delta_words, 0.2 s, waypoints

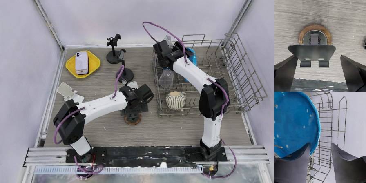R 262 729 630, 67 33 66, 42 -91 4, 40. L -32 872 384, -4 91 40, 99 -2 15, 86. Camera 968, -1 87 50, 100 1 0

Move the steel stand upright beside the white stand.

R right 0 close 1 L left 8 down 12 away 3 tipnear 1 ccw 1 tipleft 2 open 1
